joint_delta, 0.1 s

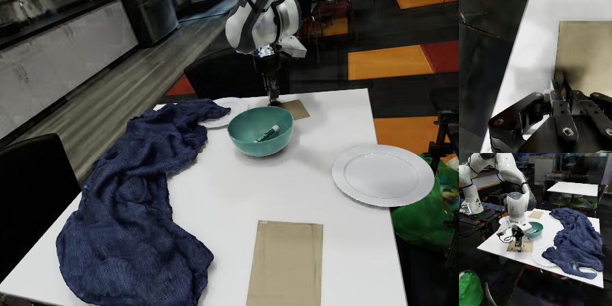R joints 11 60 -42 -92 50 133 -73, 614 -290 14, 1 -3 -100, -34 94 -3, 9. Camera 433 530 465, 34 -74 -59, -94 -26 -22

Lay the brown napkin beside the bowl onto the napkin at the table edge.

R510475492480490487499491
